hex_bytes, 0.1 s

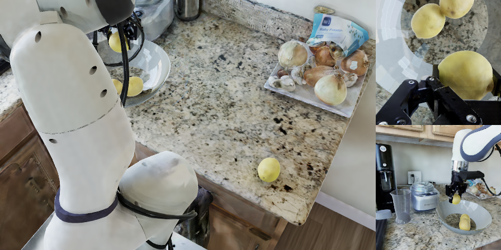R -200 699 864, -1 100 0, -95 -1 33, 62. Camera 846, 0 78 62, 100 0 0

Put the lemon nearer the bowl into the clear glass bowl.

7FD7FF87D800800800C1D
